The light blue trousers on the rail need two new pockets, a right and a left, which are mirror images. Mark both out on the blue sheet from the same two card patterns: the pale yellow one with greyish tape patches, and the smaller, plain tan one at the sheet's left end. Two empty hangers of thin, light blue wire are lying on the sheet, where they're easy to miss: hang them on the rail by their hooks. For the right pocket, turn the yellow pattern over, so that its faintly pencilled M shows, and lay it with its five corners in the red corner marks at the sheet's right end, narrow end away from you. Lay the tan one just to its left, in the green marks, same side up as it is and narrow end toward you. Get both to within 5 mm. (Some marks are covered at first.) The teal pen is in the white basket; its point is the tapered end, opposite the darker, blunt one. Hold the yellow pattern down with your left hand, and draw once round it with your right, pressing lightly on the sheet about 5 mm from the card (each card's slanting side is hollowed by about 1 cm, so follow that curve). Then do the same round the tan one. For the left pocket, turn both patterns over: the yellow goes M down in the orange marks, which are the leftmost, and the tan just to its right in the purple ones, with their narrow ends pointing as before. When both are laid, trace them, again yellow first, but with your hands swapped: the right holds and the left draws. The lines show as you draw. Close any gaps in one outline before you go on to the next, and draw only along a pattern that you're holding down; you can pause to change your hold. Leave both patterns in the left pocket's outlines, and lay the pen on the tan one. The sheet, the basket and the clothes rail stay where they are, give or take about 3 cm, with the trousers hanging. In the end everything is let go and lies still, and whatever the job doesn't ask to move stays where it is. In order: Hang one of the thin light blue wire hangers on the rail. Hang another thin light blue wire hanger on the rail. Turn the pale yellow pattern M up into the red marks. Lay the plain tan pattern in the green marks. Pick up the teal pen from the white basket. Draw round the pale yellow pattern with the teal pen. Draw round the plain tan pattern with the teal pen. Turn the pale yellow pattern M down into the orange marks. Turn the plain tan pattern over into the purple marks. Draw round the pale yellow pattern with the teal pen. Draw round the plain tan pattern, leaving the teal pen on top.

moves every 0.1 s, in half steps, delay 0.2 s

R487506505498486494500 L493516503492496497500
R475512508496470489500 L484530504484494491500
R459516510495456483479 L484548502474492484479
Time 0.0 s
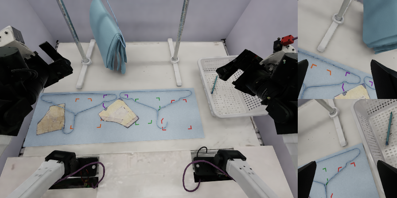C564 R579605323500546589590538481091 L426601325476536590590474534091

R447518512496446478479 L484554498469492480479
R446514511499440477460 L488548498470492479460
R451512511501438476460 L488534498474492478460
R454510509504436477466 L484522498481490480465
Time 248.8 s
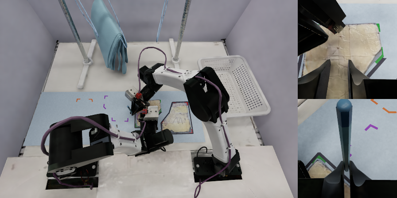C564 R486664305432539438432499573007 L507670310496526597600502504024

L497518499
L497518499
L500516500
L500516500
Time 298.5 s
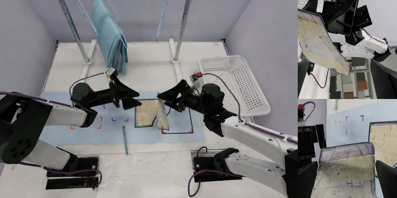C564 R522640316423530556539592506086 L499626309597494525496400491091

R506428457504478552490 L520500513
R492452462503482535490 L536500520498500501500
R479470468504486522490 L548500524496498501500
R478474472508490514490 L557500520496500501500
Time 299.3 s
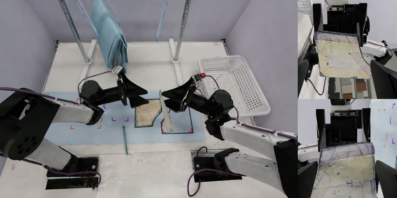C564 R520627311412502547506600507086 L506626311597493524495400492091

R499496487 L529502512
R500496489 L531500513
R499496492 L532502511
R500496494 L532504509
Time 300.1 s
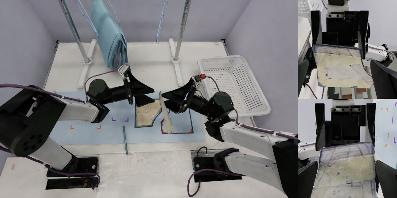C564 R520627309411500546505600508086 L512625312597493525495400492091

L516502507
L515502505
L515502505
L512502504
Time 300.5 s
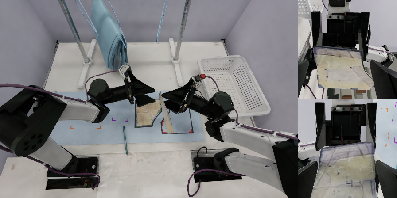C564 R520627309411500546505600508086 L512625313597493525495400493091

L507504502
L503504501
hold
hold
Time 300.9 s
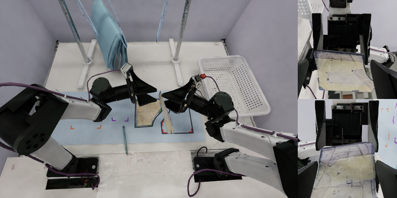C564 R520626309411500546505600509086 L514626313597494524496400492091

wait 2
L507496502
L514496503501498502500
L514496503
L512500502
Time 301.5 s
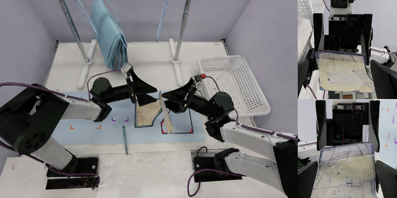C564 R520626309411500546505600509086 L515626313597494524496400492091

L510500503
L510500504
L514498503
L512498502500500500500
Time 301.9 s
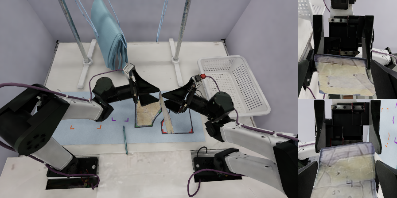C564 R520626309411500546505600509086 L517626313597495525497400492091

L508498499500502500500
L504498499
hold
hold
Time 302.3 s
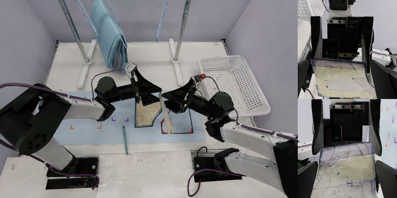C564 R520626309411500546505600508086 L519625313597495524497400492091

hold
L500502500500500500460
L499502498500500500460
L499500498499500498460
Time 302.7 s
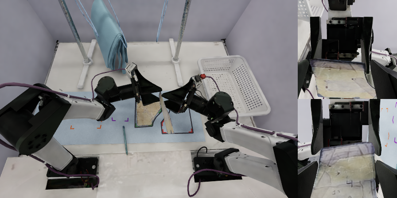C564 R520626309411500546505600508086 L519625314597495524497400492086

L499500498499500498460
L499500498499500498460
L499498498501500497460
hold
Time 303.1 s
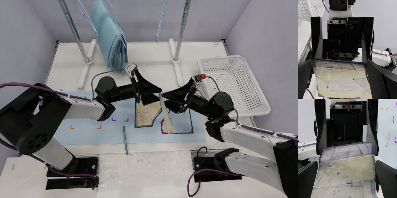C564 R520626309411500546505600508086 L519626314597495524497400492079

hold
hold
hold
hold
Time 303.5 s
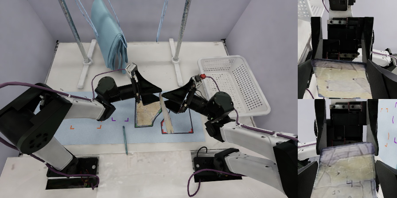C564 R520626309411500547505600508086 L519626314597495524497400492079

hold
hold
hold
hold
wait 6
